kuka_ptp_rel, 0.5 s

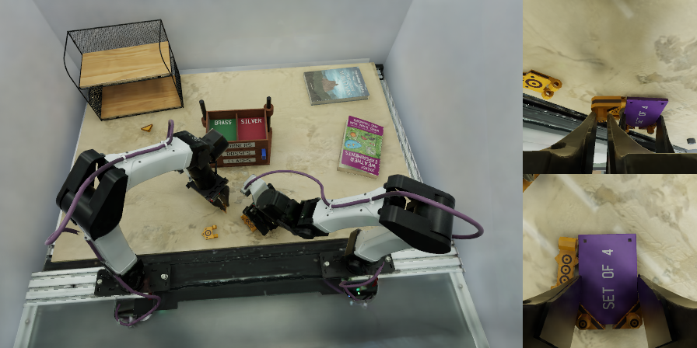R joints 64 78 23 9 16 12, 164 -57 25, 53 48 -70, 70 -71 5, 60. L joints -41 102 67 -55 9 -86, 187 57 58, -13 -12 -98, 71 -70 -1, 11. Camera -166 -35 902, 47 -3 -88, -8 -100 -1

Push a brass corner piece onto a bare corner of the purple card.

R: PTP_REL {A1 -0.08, A2 -0.02, A3 0.58, A4 0.17, A5 -0.39, A6 -0.12}
R: GRIP(18.7)
L: GRIP(0.0)
